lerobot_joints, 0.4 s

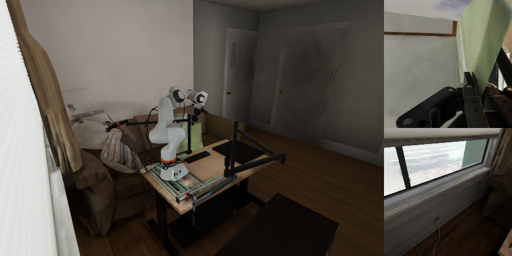R joints -117 41 -48 -78 40 84 -153, -509 -365 532, 39 -7 -92, 24 97 3, 6. Camera 614 1090 1161, -57 -75 -35, -79 61 0
{"j1.pos": -116.9, "j2.pos": 41.3, "j3.pos": -48.3, "j4.pos": -78.3, "j5.pos": 40.0, "j6.pos": 84.5, "j7.pos": -153.3, "grip.pos": 7}

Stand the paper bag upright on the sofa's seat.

{"j1.pos": -118.5, "j2.pos": 43.2, "j3.pos": -42.7, "j4.pos": -80.9, "j5.pos": 41.3, "j6.pos": 90.6, "j7.pos": -154.9, "grip.pos": 0}
